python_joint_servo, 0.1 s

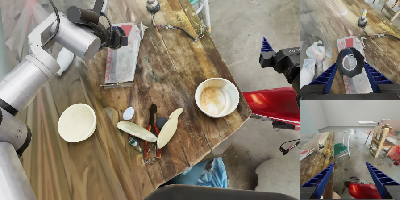R joints -25 -15 -9 -128 -16 71 -87, 542 -230 191, 96 12 -27, 13 -99 1, 103. L joints -86 62 -75 -68 76 50 66, 638 285 104, 63 -3 -77, -16 -98 -10, 80. Camera 144 -2 714, 38 20 -90, 8 -98 -18
right.servo_j([-0.430, -0.268, -0.156, -2.242, -0.284, 1.232, -1.514])
right.gripper.move(0.103)
left.servo_j([-1.497, 1.088, -1.309, -1.182, 1.329, 0.871, 1.145])
left.gripper.move(0.080)

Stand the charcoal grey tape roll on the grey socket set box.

left.servo_j([-1.481, 1.037, -1.307, -1.087, 1.254, 0.801, 0.995])
left.gripper.move(0.039)
